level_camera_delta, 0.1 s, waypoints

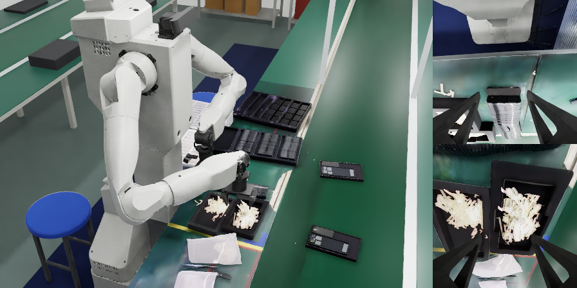R 88 1229 1367, 0 100 0, 96 0 -28, 89. L -38 1267 1585, 7 100 -4, 39 1 92, 86. Camera 1299, 0 56 83, 100 0 0

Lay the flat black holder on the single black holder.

R500500500500499501500 L503498500500500500504
